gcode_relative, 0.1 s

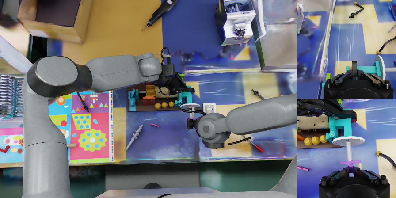R 321 -166 69, 24 6 -97, -1 -100 -7, 12. L 459 -149 91, -1 -61 -79, -100 1 1, 12. Camera 136 23 1135, 26 -1 -96, -3 -100 0

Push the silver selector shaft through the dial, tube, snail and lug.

T1 G91 G1 X2.3 Y0.2 Z0.0 A-1.0 B0.0 C0.1 S0.0
T2 G91 G1 X0.0 Y0.0 Z0.0 A0.0 B0.0 C0.0 S0.0
